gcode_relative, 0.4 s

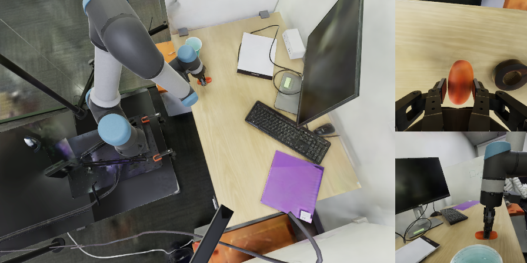R 463 223 62, 30 1 -95, -1 100 0, 38. Camera 235 -334 1093, 9 26 -96, 94 -33 0

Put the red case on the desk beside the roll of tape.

G91 G1 X1.0 Y-0.7 Z-25.3 A-0.1 B0.0 C-0.1 S0.0
